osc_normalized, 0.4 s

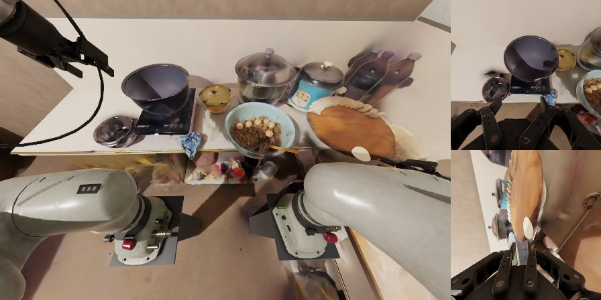R 135 -603 181, 83 40 -39, -34 -19 -92, 31. L 347 362 396, 48 -1 -88, 2 -100 3, 88. Camera -49 -2 606, 52 -3 -86, -3 -100 1

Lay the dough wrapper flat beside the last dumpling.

[0.001, -0.009, -0.049, 0.032, -0.013, -0.016, 0.30, 0.000, 0.000, 0.000, 0.000, 0.000, 0.000, -1.00]
